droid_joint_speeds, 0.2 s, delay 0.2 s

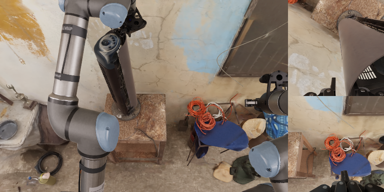R joints -71 -53 -112 -78 81 16, 371 -419 524, 48 -1 -88, 0 -100 1, 1. L joints -104 -129 -16 -115 99 -226, 686 94 589, 20 10 -97, -53 85 -2, 26. Camera -15 -14 1212, 52 3 -85, 2 -100 -2

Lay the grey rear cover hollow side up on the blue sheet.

[0.00, 0.00, 0.00, 0.00, 0.00, 0.00, 0.99, 0.00, -0.02, 0.04, -0.02, 0.01, 0.00, 1.00]
